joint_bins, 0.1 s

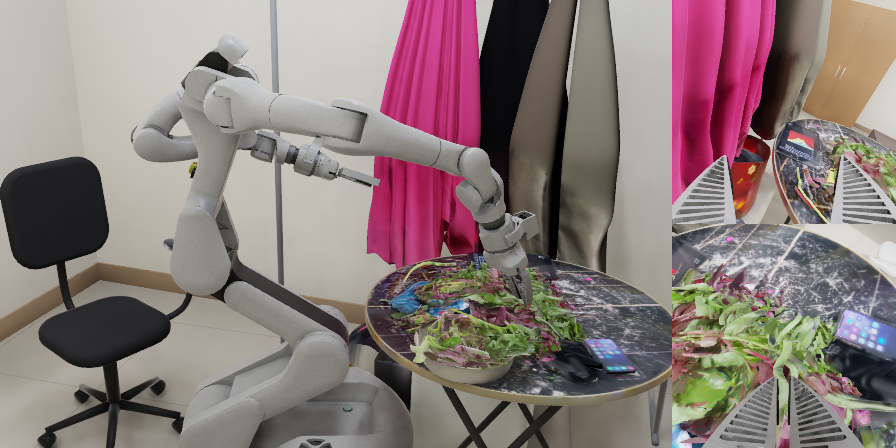R joints 24 -44 -116 -67 91 -41 11, 560 -255 100, 41 23 -88, 49 -87 0, 12. L joints 140 -18 -9 -167 -17 30 -12, 222 259 229, 94 0 -34, 12 -94 32, 118. Base. Camera 123 -1805 852, 0 94 -34, 100 0 0

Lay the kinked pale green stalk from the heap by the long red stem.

133 126 129 125 129 124 128 19 128 128 128 128 128 128 128 252 128 128 128
